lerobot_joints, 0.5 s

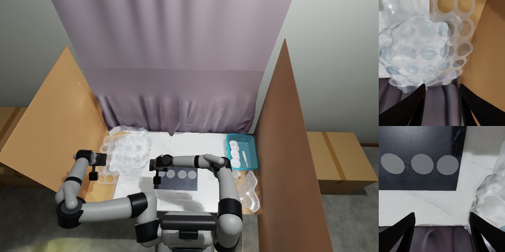R joints -72 -2 -87 -84 -35 -3 -69, 388 172 195, 25 0 -97, 1 100 0, 65. L joints -16 116 -17 -111 -83 -46 6, 376 497 308, 34 8 -94, -2 100 8, 40. Camera -103 13 1387, 56 -2 -83, 0 -100 2
{"right_j1.pos": -71.7, "right_j2.pos": -1.8, "right_j3.pos": -86.8, "right_j4.pos": -84.1, "right_j5.pos": -35.3, "right_j6.pos": -2.8, "right_j7.pos": -68.5, "right_grip.pos": 73, "left_j1.pos": -16.3, "left_j2.pos": 115.5, "left_j3.pos": -17.3, "left_j4.pos": -111.4, "left_j5.pos": -82.6, "left_j6.pos": -45.9, "left_j7.pos": 6.1, "left_grip.pos": 45}

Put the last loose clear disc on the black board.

{"done": true}
